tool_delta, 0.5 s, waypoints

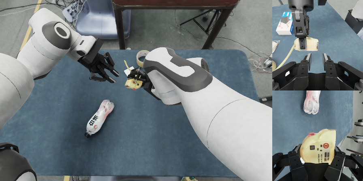R -9 677 338, -66 71 23, -67 -70 24, 61. L -100 617 329, 65 71 -27, -39 0 -92, 25. Camera 868, -1 92 40, 100 1 0

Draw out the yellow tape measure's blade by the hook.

R496515512500496503460 L499500516500500500501
